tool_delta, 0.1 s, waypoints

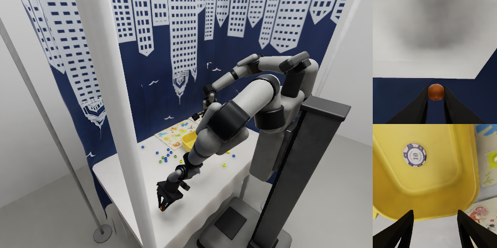R 149 665 990, 10 99 -8, -29 10 95, 50. L -98 695 439, -38 86 -34, 67 0 -74, 17. Camera 772, 0 55 84, 100 0 0

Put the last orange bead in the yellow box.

R492514492498499502501 L513490485500502500486
